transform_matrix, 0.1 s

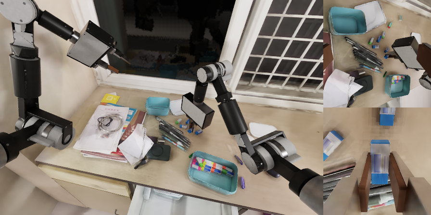R 591 -145 55, -1 0 -100, -84 -54 1, 14. L 667 151 340, 26 -66 -70, -22 -75 63, 74. Base. Camera 134 2 629, 72 0 -69, 0 -100 0
right matrix: 0.541 -0.841 -0.008 0.591 -0.841 -0.541 0.000 -0.145 -0.004 0.006 -1.000 0.055; gripper: 0.014
left matrix: 0.942 -0.219 0.256 0.667 0.007 -0.747 -0.665 0.151 0.337 0.628 -0.702 0.340; gripper: 0.074
base: 0.000 0.000 0.000

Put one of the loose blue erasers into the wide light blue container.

right matrix: 0.541 -0.841 -0.002 0.592 -0.841 -0.541 0.003 -0.144 -0.003 0.001 -1.000 0.062; gripper: 0.000
left matrix: 0.941 -0.219 0.257 0.667 0.007 -0.748 -0.664 0.151 0.337 0.627 -0.703 0.341
